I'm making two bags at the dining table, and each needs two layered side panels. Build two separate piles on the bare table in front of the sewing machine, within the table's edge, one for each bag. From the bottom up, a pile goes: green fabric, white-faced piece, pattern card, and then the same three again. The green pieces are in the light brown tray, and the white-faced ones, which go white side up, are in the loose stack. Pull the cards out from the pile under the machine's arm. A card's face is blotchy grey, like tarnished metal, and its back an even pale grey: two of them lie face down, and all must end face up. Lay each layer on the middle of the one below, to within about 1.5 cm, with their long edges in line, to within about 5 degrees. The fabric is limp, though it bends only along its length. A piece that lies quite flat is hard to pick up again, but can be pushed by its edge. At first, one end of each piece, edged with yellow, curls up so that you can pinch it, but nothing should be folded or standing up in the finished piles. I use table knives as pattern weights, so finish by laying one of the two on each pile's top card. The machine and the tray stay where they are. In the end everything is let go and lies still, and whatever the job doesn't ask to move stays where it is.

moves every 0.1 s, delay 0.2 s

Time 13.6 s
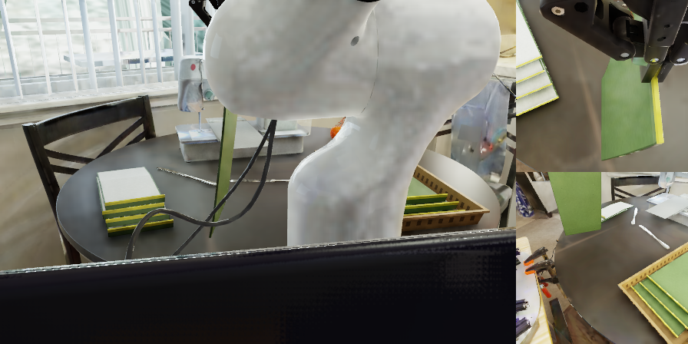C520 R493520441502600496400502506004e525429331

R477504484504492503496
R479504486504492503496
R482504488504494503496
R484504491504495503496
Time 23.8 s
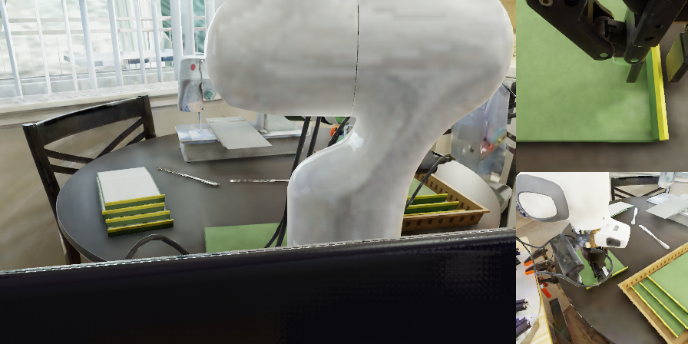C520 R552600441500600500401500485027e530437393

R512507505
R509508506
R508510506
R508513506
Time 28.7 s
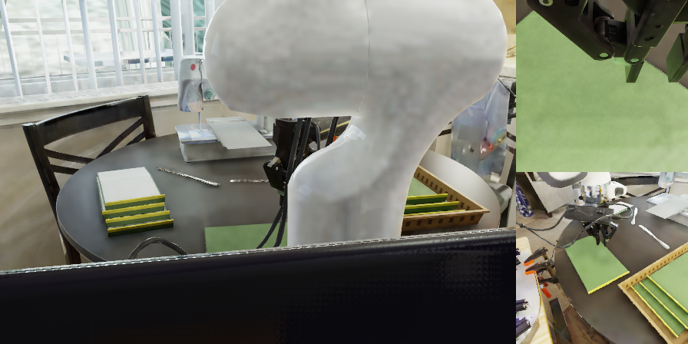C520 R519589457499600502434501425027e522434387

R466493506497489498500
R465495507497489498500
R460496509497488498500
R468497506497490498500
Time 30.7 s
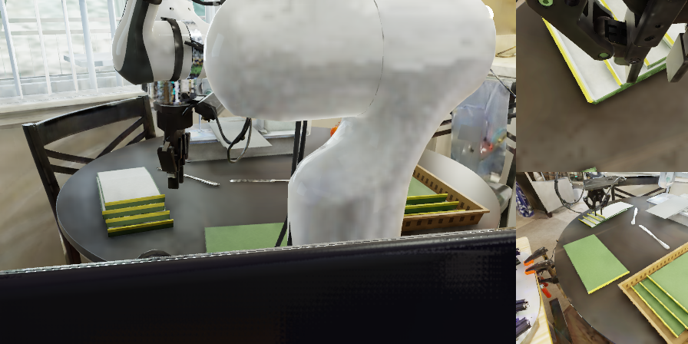C520 R461587475496600501488501401027e507443400

R463504514499478495500
R471504512499481495500
R476505511499480495500
R482505509499479495500
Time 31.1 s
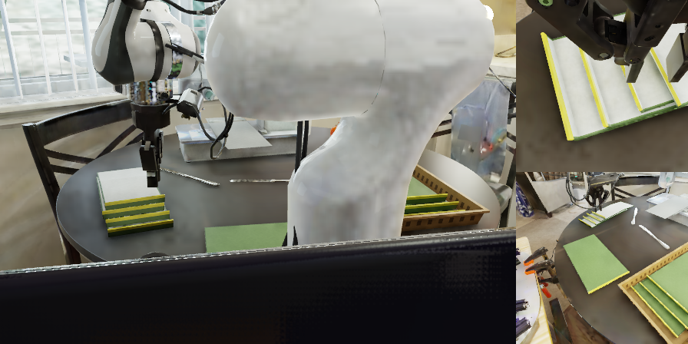C520 R449588478496600501507501400027e504448404

R488504508500482495500
R494507505500486495500
R499509503500490495500
R502509501500492495500
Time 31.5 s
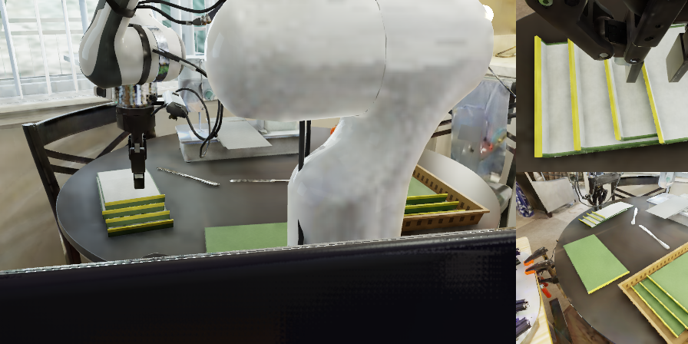C520 R441590481496600500525501403027e501452408

R503509500500493495500
R503507500500494496500
R502507500500494496500
R502506501501495496500
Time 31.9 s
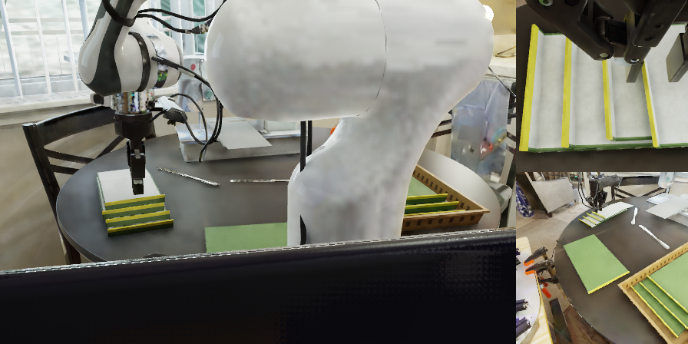C520 R440594482497600500532501405027e501455411

R502505501501495496500
R503502501501496496500
R503499501501497497500
R503498501501498497500
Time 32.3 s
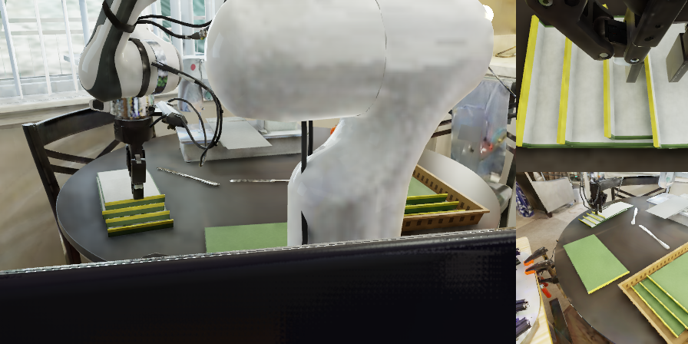C520 R440596482497600499535500406027e500457412

R503497501501498497500
R503497501501499497500
R503497500501499497500
R503498499501500497500
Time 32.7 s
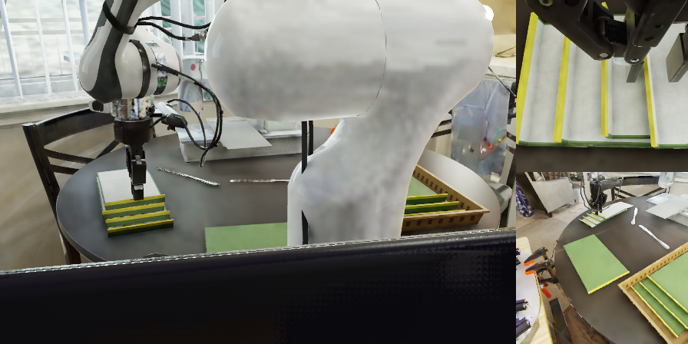C520 R440596482497600499537500407027e500457412

R503498498
R504498498
R504498499
R504497500
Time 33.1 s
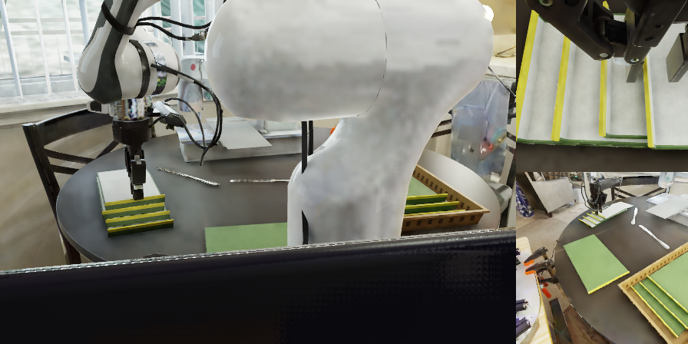C520 R440596482499600500538500408027e500457412

R503497500
R502497500
R501497499
R501498499
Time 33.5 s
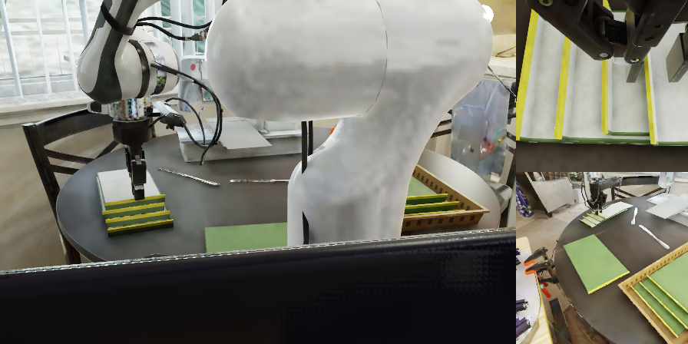C520 R440596482500600500537500407027e499457412

hold
hold
R501501498
R501501498
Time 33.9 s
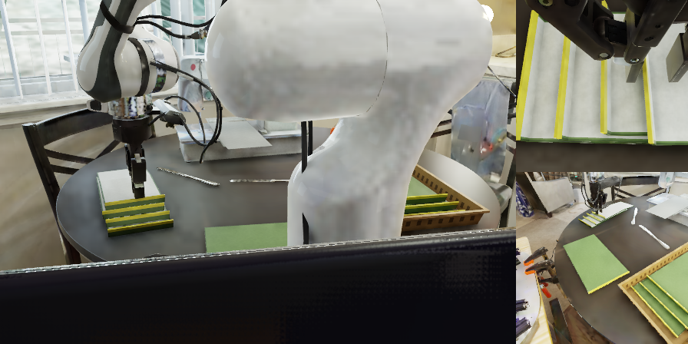C520 R441596482500600500537500407027e499457412

R501501498
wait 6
R498506501
R497513501
R496517503
R495520505
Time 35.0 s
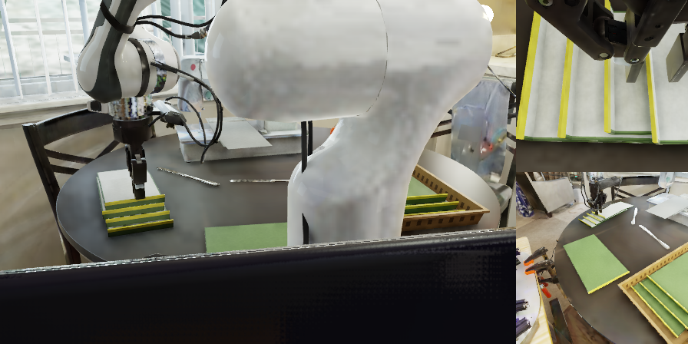C520 R441596482501600500537500407027e499457412

R493518506
R492515507
R492511508
R491509509
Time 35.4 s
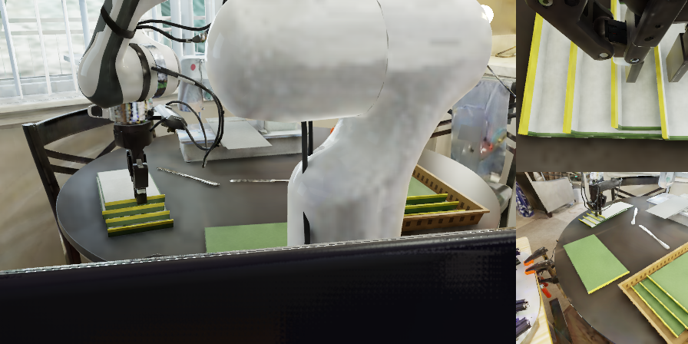C520 R442598481502600499537499407027e499458412

R491508509
R491508509
R493508508501500502473
R495507506500500501473
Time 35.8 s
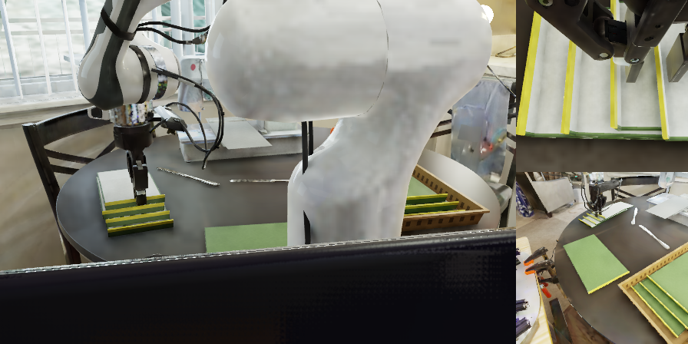C520 R441599481501600500537499407027e499458413

R497505504500500501476
R498502502500500500486
R500499500500500500495
hold
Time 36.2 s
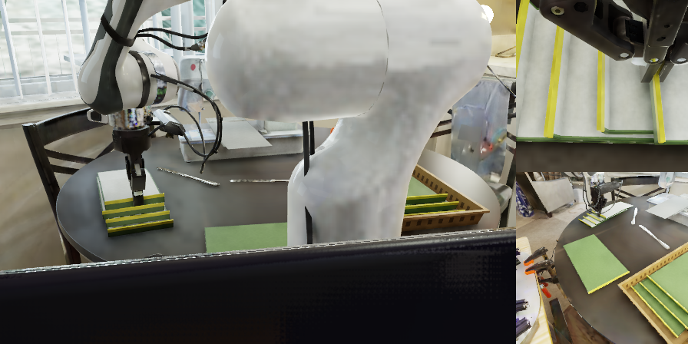C520 R440601483500600500537500407004e498461414

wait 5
R499476502
R498453505
R497430508
R498413507
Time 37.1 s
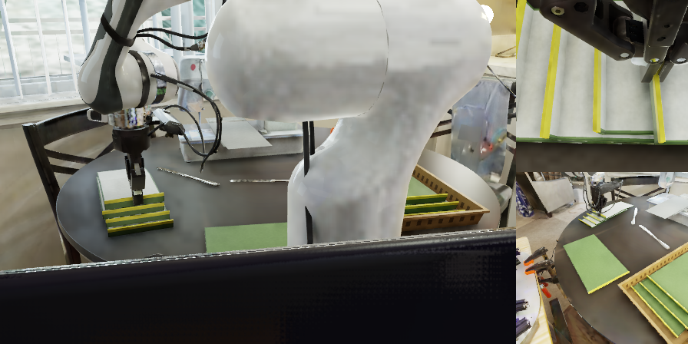C520 R439600484500600501537501407004e498460413

R499406505
R500407502497499500496
R501410500496498500496
R500413499496498501496
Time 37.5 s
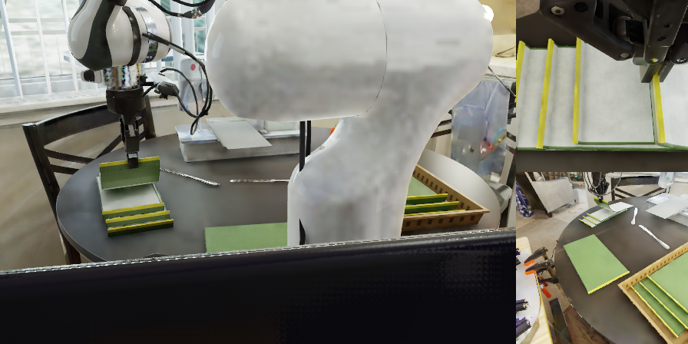C520 R437578489501600503535503407004e501452408

R501414495496498501496
R501414492496498501496
R504414488496500501496
R505414485496503501496
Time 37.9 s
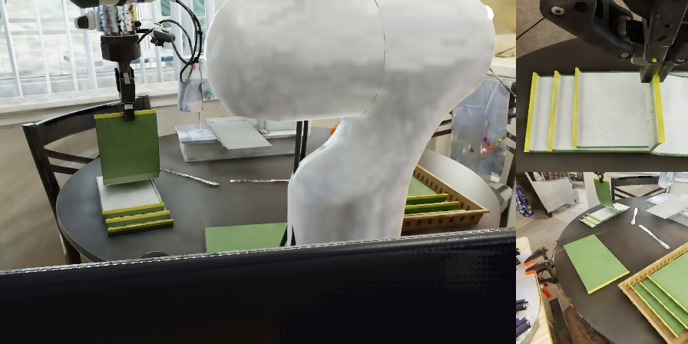C520 R437554492501600503535503406004e504445400

R514418482496510502496
R521423480496517502496
R532446477497520502496
R540467476497521502496
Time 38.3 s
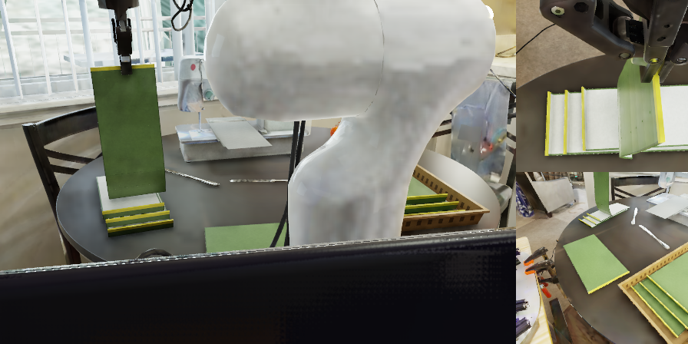C520 R439530490501600503529502404004e506439393

R544484474497519501496
R549495471497519501496
R550499470497519501496
R551498469498519501496
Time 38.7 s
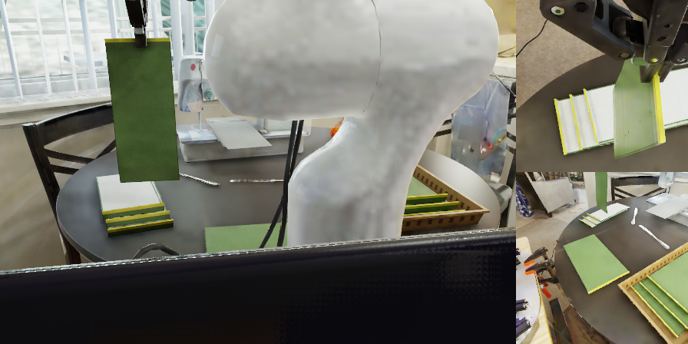C520 R449519488501600502509502400004e510434385

R536497475499514502496
R535497475500514502496
R536497476501515503496
R541498475501517503496
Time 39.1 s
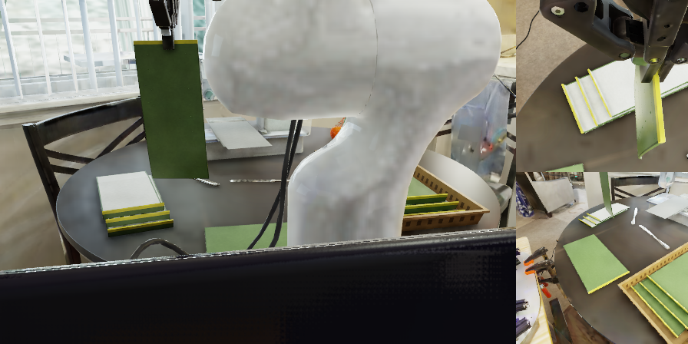C520 R463519483502600499492499400004e514431377

R532498479501513503496
R534497479501514502496
R535497478501515502496
R540498477501518503496
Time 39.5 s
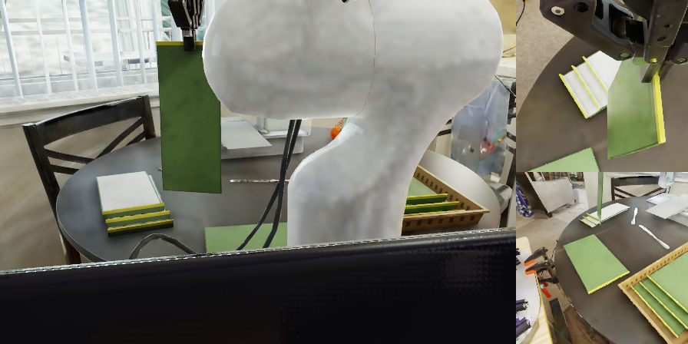C520 R474520479502600499478499403004e516429371

R531498480501513503496
R533498480502514503496
R534498479502515503496
R539498477502517503496
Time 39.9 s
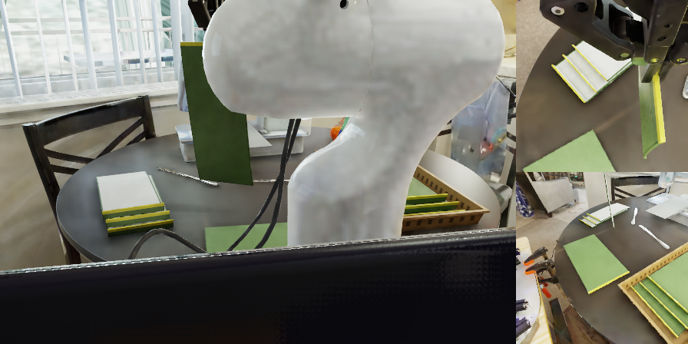C520 R485520475502600498463499407004e518427364

R529498480502513503496
R531498480502514502496
R532499480502515502496
R538500479501517502496
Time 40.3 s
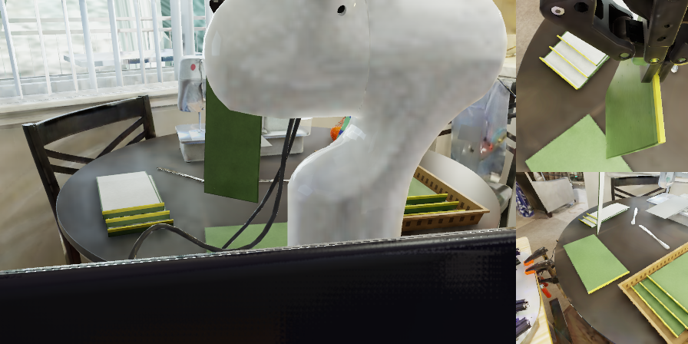C520 R496520472502600499450500413004e520427358

R529500483502513502496
R531500482502514503496
R532501481502515502496
R538502479502517502496
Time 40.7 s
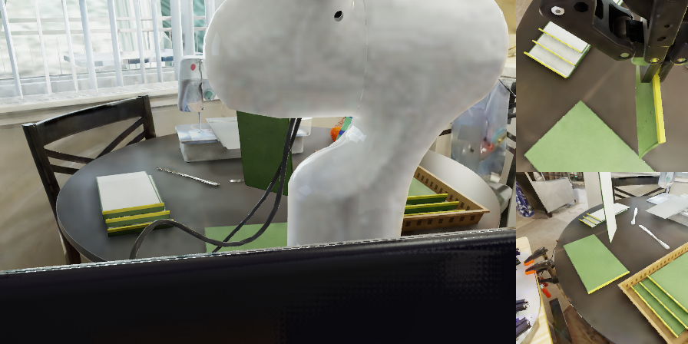C520 R506520468502600498438500421004e521426353

R529501483502513502496
R530502483502514502496
R532502483502515502496
R538503481502517502496
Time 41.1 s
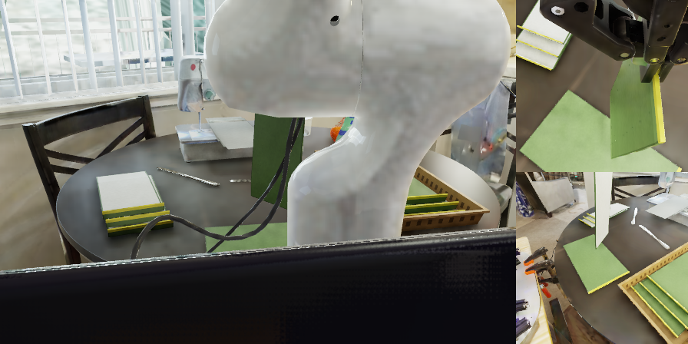C520 R517521464502600498427500432004e521426349

R530502484502513501496
R532502484502513501496
R533503483502515500496
R539504482502517500496
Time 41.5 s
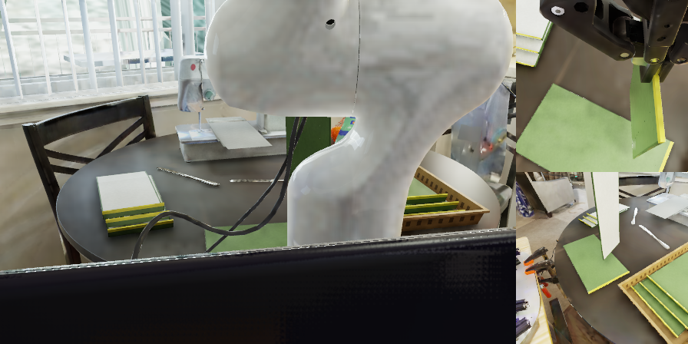C520 R528523461500600498418499443004e522427346

R531503485502512500496
R533502484502513500496
R535502484502514499496
R538503483502516499496
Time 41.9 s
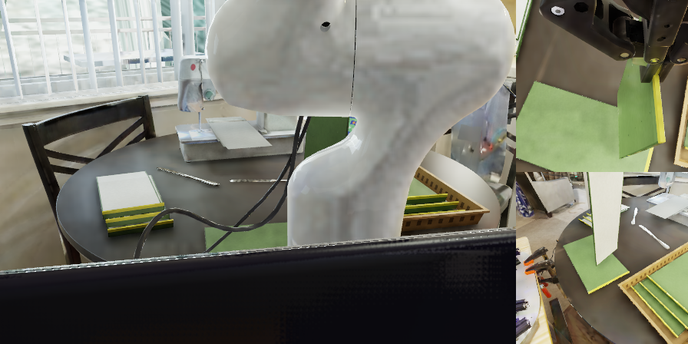C520 R538524457499600498410498456004e522427344

R531502485502512499496
R527502486502511499496
R523501488502510499496
R521501489502509499496
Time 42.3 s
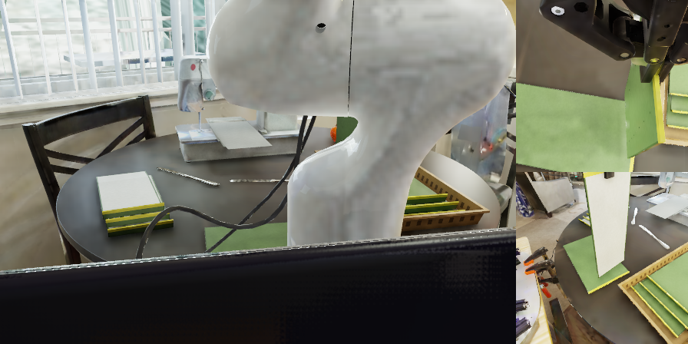C520 R548526454499600498405499469004e522427343

R518501489502508500496
R515500490502506500496
R513500491502505499496
R511499492502505499496
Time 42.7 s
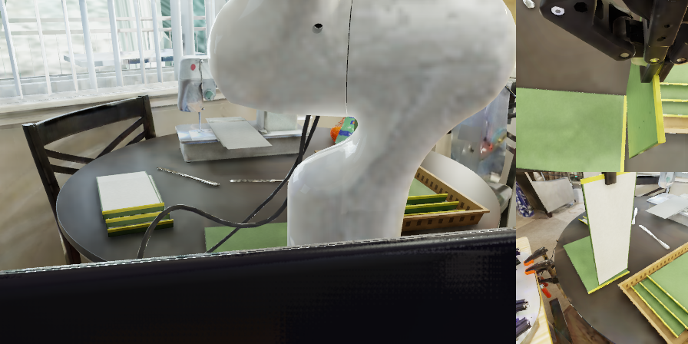C520 R555526452499600498403499478004e522427342

R510499492501504499496
R509499492501504499496
R510499492501504499496
R507499493501503499496
